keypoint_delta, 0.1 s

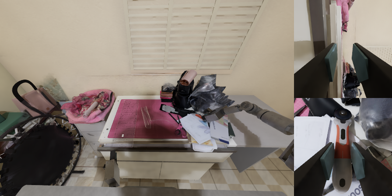R 452 607 544, -31 83 47, 84 0 54, 28. L -220 653 287, -23 -1 97, 0 -100 -1, 25. Base. Camera 659, -1 60 80, 100 2 0

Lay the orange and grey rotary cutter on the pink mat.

R498486488522495522476495491 L500500500500505500500496500 B500500500
